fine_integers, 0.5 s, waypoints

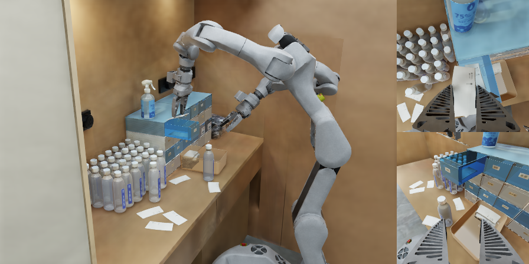R 260 -302 262, 67 36 -65, 48 -88 0, 77. L 490 -133 384, 19 -14 -97, -49 -87 3, 52. Camera 124 1776 991, 13 -93 -34, -99 -14 0
25952,-30213,26185,-25962,-6594,-12023,7667,48977,-13319,38412,29340,-7710,3315,5191

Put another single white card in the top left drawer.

25889,-30198,26136,-25954,-6619,-12028,7629,48665,-18409,34412,29333,-7761,3237,4796
